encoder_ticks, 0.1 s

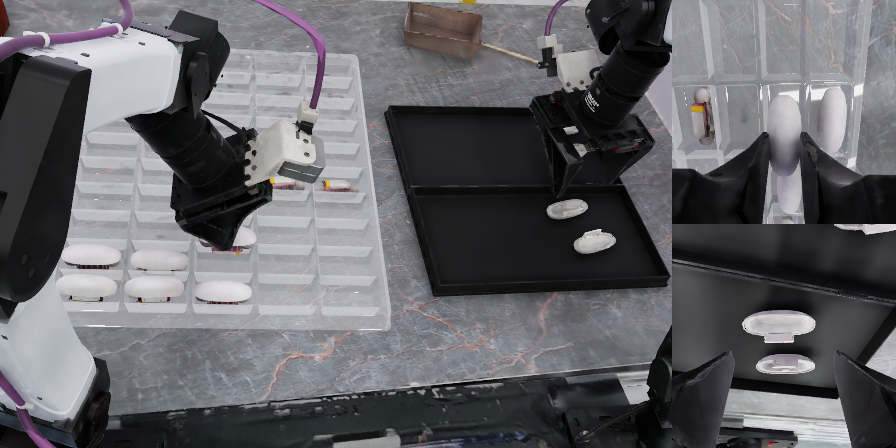R joints 1 104 76 -56 0 -13, 323 -304 70, 11 1 -99, 24 -97 1, 76. L joints -22 84 54 -48 31 68, 229 149 79, -4 -55 -84, -100 5 1, 22. Camera -266 190 713, 61 -20 -77, -12 -98 16
2060,3237,2917,1413,2046,1904,76,1801,3008,2660,1500,2401,2821,22

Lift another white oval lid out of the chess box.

2062,3253,2931,1412,2046,1902,76,1800,3016,2624,1545,2396,2815,0
